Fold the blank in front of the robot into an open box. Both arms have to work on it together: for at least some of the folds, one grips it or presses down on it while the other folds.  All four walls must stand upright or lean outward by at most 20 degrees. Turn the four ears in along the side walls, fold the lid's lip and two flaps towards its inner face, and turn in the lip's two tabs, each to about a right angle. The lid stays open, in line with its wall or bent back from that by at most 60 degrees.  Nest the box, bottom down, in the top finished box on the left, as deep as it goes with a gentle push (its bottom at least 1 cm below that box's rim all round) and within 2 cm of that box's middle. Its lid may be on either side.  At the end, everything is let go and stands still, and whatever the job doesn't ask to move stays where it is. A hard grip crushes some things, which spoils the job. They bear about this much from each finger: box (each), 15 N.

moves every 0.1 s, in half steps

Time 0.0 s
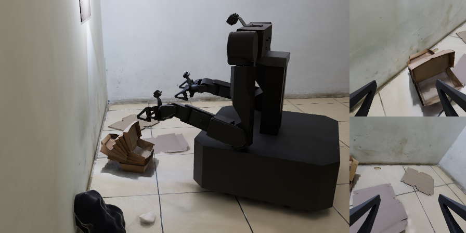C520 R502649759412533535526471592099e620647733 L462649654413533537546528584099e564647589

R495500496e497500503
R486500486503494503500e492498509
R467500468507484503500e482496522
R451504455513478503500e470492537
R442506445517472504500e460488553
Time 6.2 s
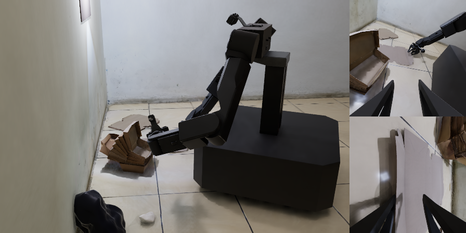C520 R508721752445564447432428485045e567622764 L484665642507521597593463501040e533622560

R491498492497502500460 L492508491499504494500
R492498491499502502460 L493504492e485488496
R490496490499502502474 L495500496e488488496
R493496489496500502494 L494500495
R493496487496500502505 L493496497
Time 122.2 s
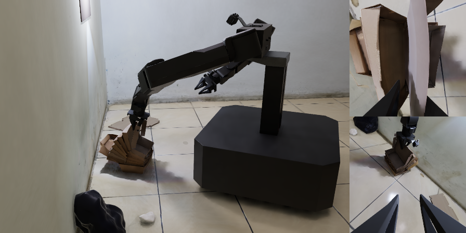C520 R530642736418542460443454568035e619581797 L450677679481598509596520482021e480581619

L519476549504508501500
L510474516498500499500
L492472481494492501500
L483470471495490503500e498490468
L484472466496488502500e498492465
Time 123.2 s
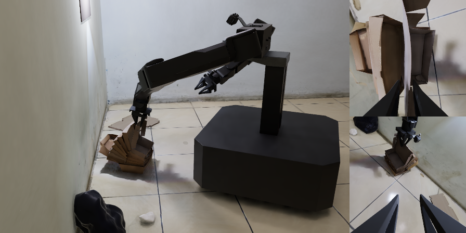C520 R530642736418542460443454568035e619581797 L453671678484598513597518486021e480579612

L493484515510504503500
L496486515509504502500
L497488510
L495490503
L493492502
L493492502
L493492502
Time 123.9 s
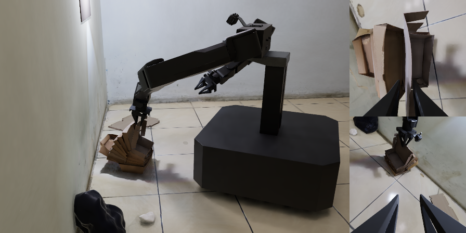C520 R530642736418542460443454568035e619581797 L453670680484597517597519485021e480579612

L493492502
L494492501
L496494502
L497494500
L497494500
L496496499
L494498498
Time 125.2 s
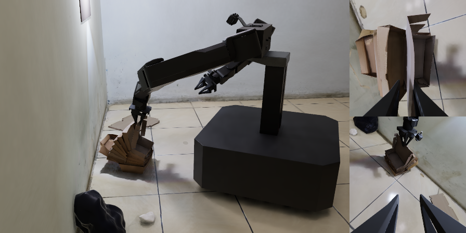C520 R530642736418542460443454568035e619581797 L453669681483597518597520484021e480578611

L562502509501512496500
L558504508502512494500
L510504500498500506500
L464502487495486519500
L476506488496490512484
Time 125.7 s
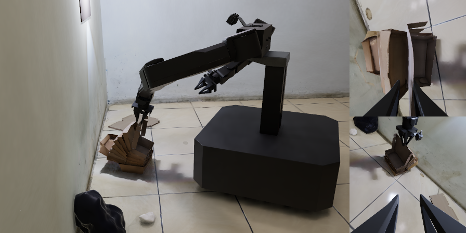C520 R530642736418542460443454568035e619581797 L454667681476595517595527485016e480578610

L502510491497498500484
L507510495498500499494
L508510496498498499505
L507510495498498499505
L508510496
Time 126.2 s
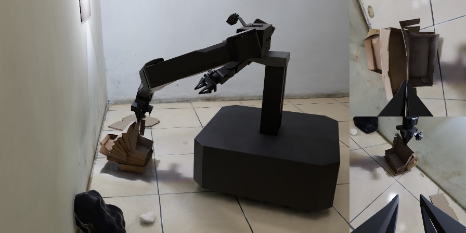C520 R530642736418542460443454568035e619581797 L453667681475595517595528486001e480578610

L520510498500504497500
L532510498501506496500
L542514496500506500500
L545520492499506504500
L545526492500508513500
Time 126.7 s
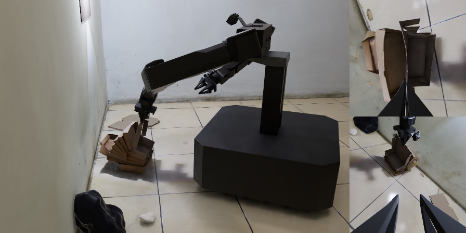C520 R530642736418542460443454568035e619581797 L457668681470594518593533483001e481580608

L539528493501506518500e511538483
L532528492501502521500e513542484
L521528494503500525500
L511522493503500528500
L509522492502502530500
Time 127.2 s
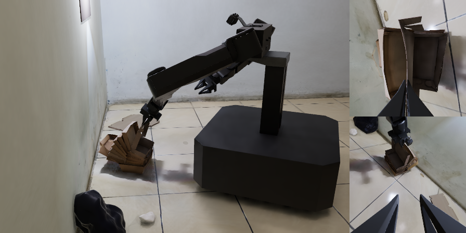C520 R530642736418542460443454568035e619581797 L458671680446581521580558484001e483587606

L508526491502502530500
L509528489500500528500
L508528491499500530500
L506530492499500530500
L503532493500500531500
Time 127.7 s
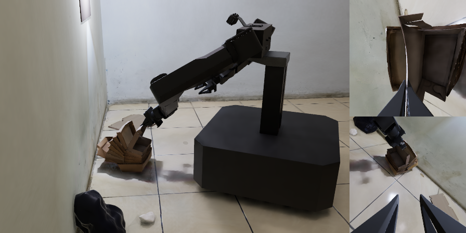C520 R530642736418542460443454568035e619581797 L456671679423559525557581486002e486595607

L498528493499500533500e523552516
L498526493499498533500
L495520496502496532500
L493514502502500535500
L495512503502500535500
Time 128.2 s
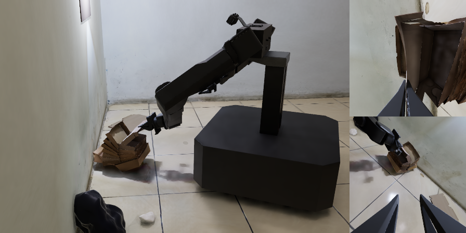C520 R530642736418542460443454568035e619581797 L453672678408529526527596489002e490606612

L497516500501500534500
L496514502501500534500
L493512502501500537500e533550526
L493510502501500537500e537552527
L494510495503494531500
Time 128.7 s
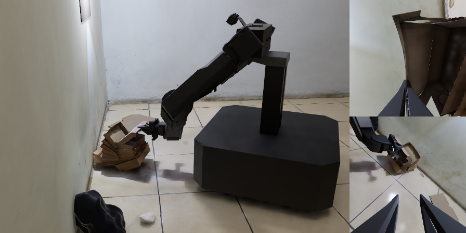C520 R530642736418542460443454568035e619581797 L452672679404497528494599491002e497615618

L496498502505498532500
L499492504507502526500
L506496505505502519500
L512498507506504512500
L514498511506504505500e514516499
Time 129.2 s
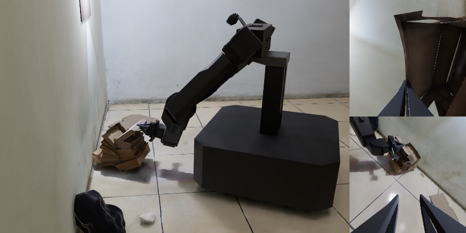C520 R530642736418542460443454568035e619581797 L452669679408477530475597498002e500620623

L512500510504504501522e511514493
L506506499505498497522
L506504502501500498514
L506506502
L506506502
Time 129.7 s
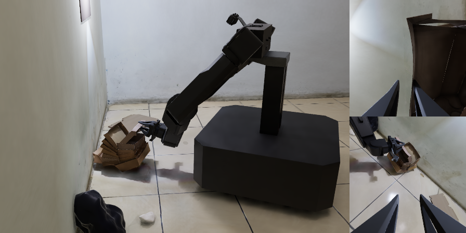C520 R530642736418542460443454568035e619581797 L452668680408476531474597499023e501621622

L506506502
L504504501
L519500502505504491500
L533498504508508481500
L540494501507506472500
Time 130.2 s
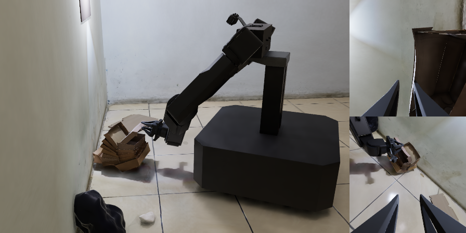C520 R530642736418542460443454568035e619581797 L457670681407483532483599502023e501620619

L533490494502504468500
L532490495499504466500e482476439
L527484501498504468500e483476445
L516498490497496469500
L515510491493496474500
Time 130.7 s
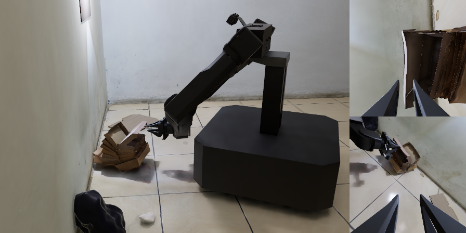C520 R530642736418542460443454568035e619581797 L465674677406513531513599496023e498617608

L505504497495498478496
L500492500499500479500
L486498499496498476495
L477506500496496473500
L468508505496498473495
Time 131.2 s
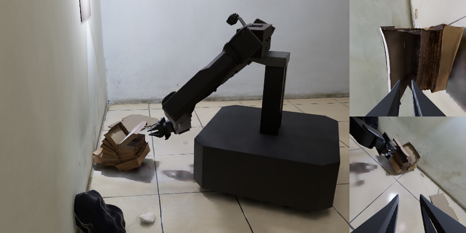C520 R530642736418542460443454568035e619581797 L465680677412539527538592491017e496613605

L461512507494498472500
L453512504494496472495
L448514504494496472500e486480499
L459518500492496475500e490486500
L473518496494496479500
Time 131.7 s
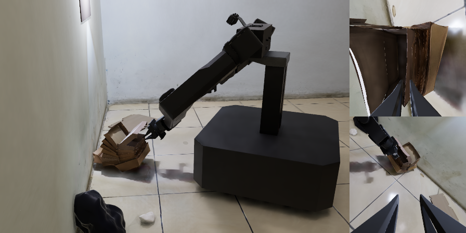C520 R530642736418542460443454568035e619581797 L460688677427565523563576486012e494610605

L486516501497500482500
L485504503498500490500
L488496506498500496500
L495496509501500496500
L500500510502502494500
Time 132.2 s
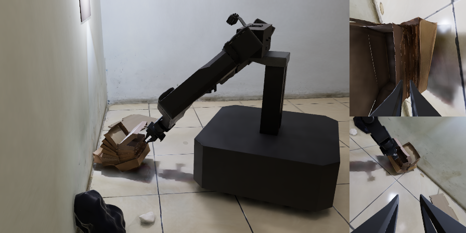C520 R530642736418542460443454568035e619581797 L461692676434572521570569483012e493609605

L501502508501502493500
L501502506499502494500
L501500506499502494500
L499498504
L492494507
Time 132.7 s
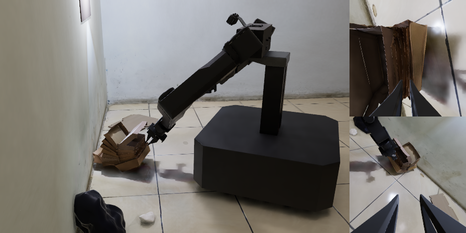C520 R530642736418542460443454568035e619581797 L463694676439576522574565482012e493609605

L492492507
L492492507
L492492507
L492492507
L492492507
L492492507
L495494506
L496496505
hold
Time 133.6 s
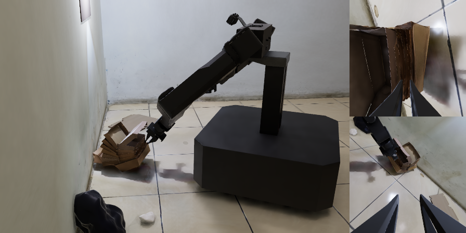C520 R530642736418542460443454568035e619582797 L462693677438576522574565482012e493609605

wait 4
L513506493498502499500
L527514483498504496500
R482512493498500499500 L531514474499508502500
R467522486494500498500 L536514465501512508500
R445534479488502498495 L528512459503512513500
R433538482491502498495 L525512459503512515500
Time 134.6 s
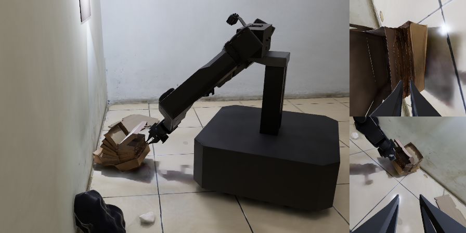C520 R525647731420542458442459570032e614588795 L464692674433569529566572479012e494609602

R436532490496502499500 L517506473504510514500
R435530491494502501500 L514504476504510514505
R433536487491502498500 L511500473506512518505
R436534487493502499500 L514506467504508514500
R437532485493502499492 L510508465501508514500
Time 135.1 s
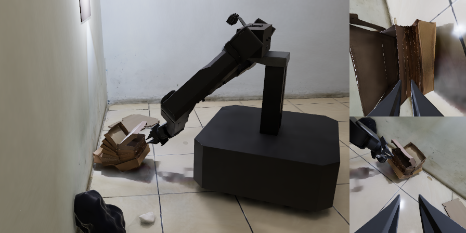C520 R512655726420540455442466574029e603600791 L464689673426554540551584480015e496610597

R436536487493502497492 L507504469503512518500
R439534487494502498500 L505506468503510515500
R439534484494500498500 L500512459500508516500
R436538484493500497500 L496508461502510520500
R436534487494502498500 L498510465500508516500
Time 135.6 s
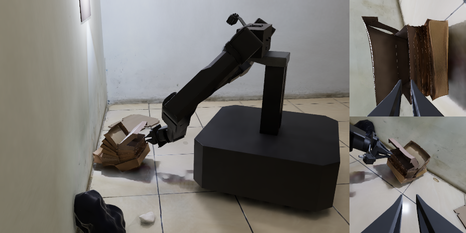C520 R499664721421539452441474576022e592609785 L462685671422538551534593483015e497612595

R437532485494502498493 L497510462499508517506
R436536484493502497493 L498506465502512520506e520516475
R437532485494502498495 L496512463500508516500e520518478
R436532484494502498500 L490512458502504517500
R434536483493502497500 L488502467504510521500
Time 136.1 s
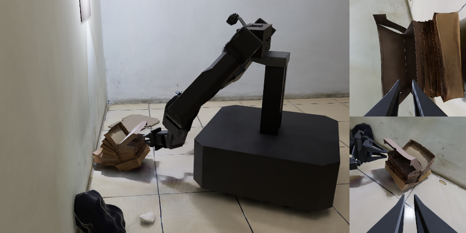C520 R487672715422537449440482578015e580615777 L459682668423521560515598486020e500614593

R437534485495502496500 L490508468502508517500
R437530483494502495494 L494510472501510518505
R434530483493502497494 L496508476502512520505
R434530486496502499500 L495512481502508517500
R441526483495502496500 L506506492504510514500
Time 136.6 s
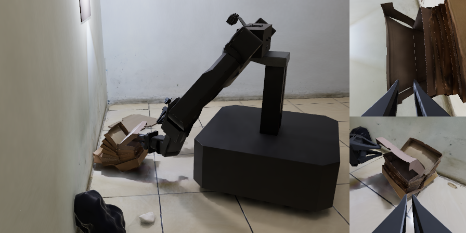C520 R475680708424536446440490579008e568620766 L455680664426504568497600491024e502617594

R448524489495502496500 L514500499505512509500
R451520491497502497500 L516500500504512508500
R455516492 L517502498505510507500
R464510497500502500500 L515508497502508504500
R470504499 L520508498502506501500
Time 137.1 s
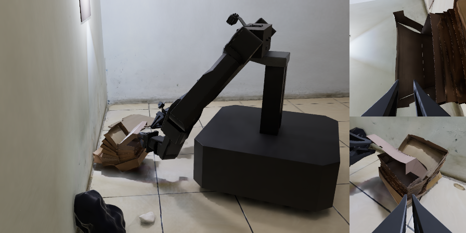C520 R467685705424535446440495580008e559621758 L456677665432495573489599497024e502618595

R474502497498500499500 L521502499504506501500
R474498494 L523502500504508501500
R471498495 L523504500503506500500
R474498494499500502500 L520504501503506500500
R477500494 L523502503504508498500
